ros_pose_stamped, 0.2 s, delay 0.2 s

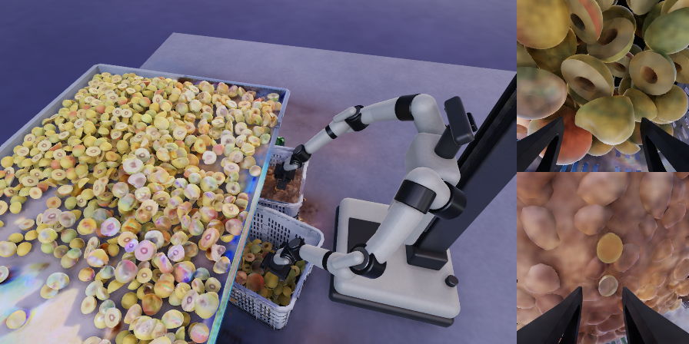R 501 -255 181, 21 -8 -97, 98 0 21, 35. L 444 224 149, 14 7 -99, -96 26 -12, 67. Camera 381 799 1399, 15 -66 -74, -97 -22 1
right_pose: {position: {x: 0.5008, y: -0.2547, z: 0.1810}, orientation: {x: 0.705, y: 0.700, z: 0.046, w: 0.103}}
right_gripper: {position: 0.0345}
left_pose: {position: {x: 0.4441, y: 0.2244, z: 0.1486}, orientation: {x: -0.610, y: 0.789, z: -0.015, w: 0.076}}
left_gripper: {position: 0.0673}

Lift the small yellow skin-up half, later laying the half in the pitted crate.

right_pose: {position: {x: 0.4847, y: -0.2518, z: 0.2629}, orientation: {x: 0.702, y: 0.702, z: 0.045, w: 0.108}}
right_gripper: {position: 0.0351}
left_pose: {position: {x: 0.4325, y: 0.2199, z: 0.2593}, orientation: {x: -0.614, y: 0.786, z: -0.011, w: 0.078}}
left_gripper: {position: 0.0689}
